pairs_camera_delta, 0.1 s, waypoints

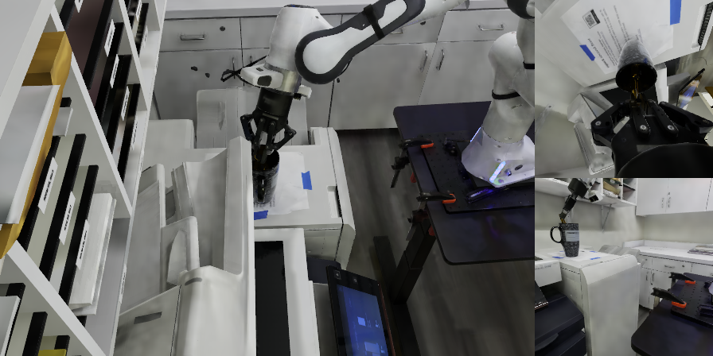R -17 -50 1166, -25 89 37, 92 34 -19, 18. Camera 1055, 0 -62 -78

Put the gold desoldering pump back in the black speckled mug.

position x=+0 y=+0 z=+0 rotation rx=-0.1 ry=+0.0 rz=-0.2 grip=+24
